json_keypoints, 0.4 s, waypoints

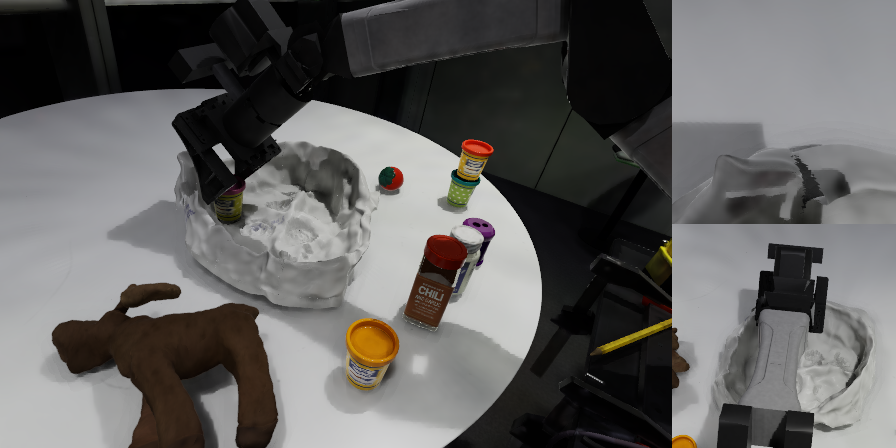R 609 161 53, 66 17 -74, 25 -97 0, 71. Camera 213 468 348, 45 -69 -57, -78 -62 13
{"arm": {"points": [530.3, 140.4, 141.1, 597.5, 204.5, 52.6, 620.4, 116.6, 53.0]}}

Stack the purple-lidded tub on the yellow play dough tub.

{"arm": {"points": [530.2, 140.3, 140.3, 597.4, 203.8, 51.8, 620.0, 117.2, 52.0]}}
